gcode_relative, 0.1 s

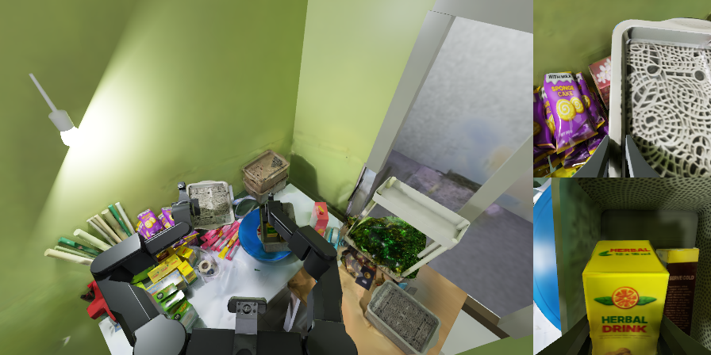R 624 -61 191, 24 4 -97, 13 -99 -1, 46. L 542 291 402, 68 18 -71, 26 -96 0, 12. Camera -108 -43 1290, 68 1 -73, 3 -100 1

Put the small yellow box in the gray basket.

T1 G91 G1 X-0.7 Y-0.5 Z-9.8 A-0.5 B1.5 C0.5 S1.2
T2 G91 G1 X0.0 Y0.0 Z0.0 A0.0 B0.0 C0.0 S0.0
